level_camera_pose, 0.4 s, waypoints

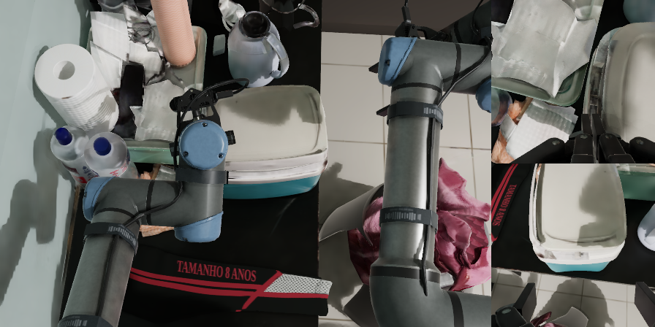R 250 1057 539, -58 82 -5, -8 0 100, 88. L -89 1161 477, -8 92 39, 98 -1 22, 4. Camera 1382, 0 94 35, 100 0 0
R562764385442582495492500600088 L478790369492592539598499522004

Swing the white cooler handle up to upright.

L477788372494598519598502522000
